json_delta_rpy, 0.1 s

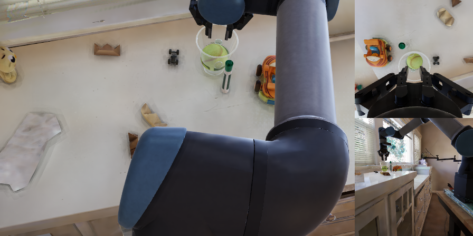R 675 -392 143, -1 0 -100, 64 77 0, 30. Camera 162 25 1004, 39 -24 -89, -52 -86 0

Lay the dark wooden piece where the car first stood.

{"arm": {"position": {"x": -2.9, "y": 2.0, "z": 3.9}}}
